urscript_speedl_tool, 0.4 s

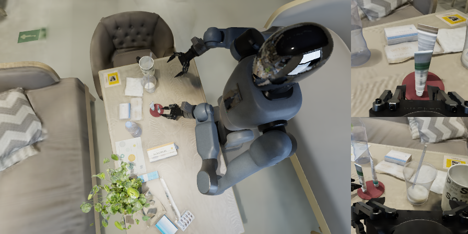R -30 1103 609, -75 57 -33, -41 -2 91, 103. L -85 1212 389, -78 60 19, 24 0 97, 36. Camera 1260, 0 96 28, 100 0 0

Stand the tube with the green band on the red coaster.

speedl(in_tool([0.000, 0.000, 0.000, 0.00, 0.00, 0.00]), a=5) # right
rq_move(0) # right
speedl(in_tool([0.085, -0.045, -0.097, 0.04, 0.02, -0.01]), a=5) # left
rq_move(164) # left
